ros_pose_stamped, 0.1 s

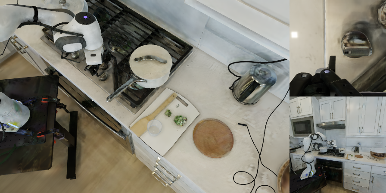R 530 93 67, -2 1 -100, 73 68 -1, 63. Camera 664 -519 955, 6 44 -90, 99 -13 0
pose: {position: {x: 0.5300, y: 0.0927, z: 0.0666}, orientation: {x: -0.400, y: -0.916, z: 0.001, w: 0.011}}
gripper: {position: 0.0627}

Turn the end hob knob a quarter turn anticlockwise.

pose: {position: {x: 0.5253, y: 0.0948, z: 0.0466}, orientation: {x: -0.405, y: -0.914, z: -0.001, w: 0.002}}
gripper: {position: 0.0619}
